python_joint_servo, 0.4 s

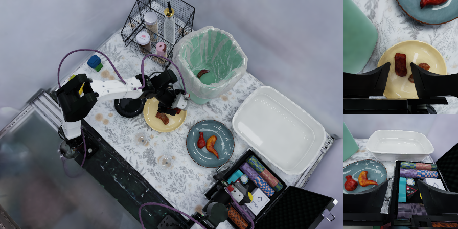R joints 1 81 4 69 5 -5, 327 -319 89, 98 -8 -16, -7 -99 11, 91. L joints -23 117 76 -20 32 42, 395 69 33, 19 -65 -74, -96 -29 0, 61. Camera 188 -95 963, 18 16 -97, 66 -75 0
right.servo_j([0.014, 1.420, 0.065, 1.200, 0.087, -0.080])
right.gripper.move(0.091)
left.servo_j([-0.393, 2.035, 1.324, -0.346, 0.557, 0.738])
left.gripper.move(0.061)

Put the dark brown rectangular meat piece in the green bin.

left.servo_j([-0.391, 2.036, 1.294, -0.309, 0.539, 0.717])
left.gripper.move(0.022)
